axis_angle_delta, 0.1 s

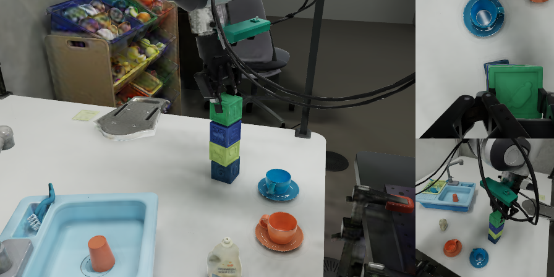R 500 -291 197, -23 12 -97, 44 90 1, 46. Camera 340 492 569, 22 -84 -50, -97 -25 0

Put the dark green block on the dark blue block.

position: 0.1 -0.2 -0.3; rotation: -0.31 0.45 0.84 0.3; gripper: 1.2
